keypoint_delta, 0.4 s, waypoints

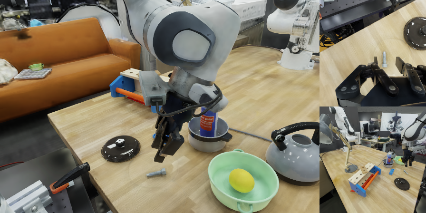R -23 360 411, -42 91 -7, -16 1 99, 47. Camera 451, -2 49 87, 100 5 0

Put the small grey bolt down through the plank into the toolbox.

R571551518429451497432450489
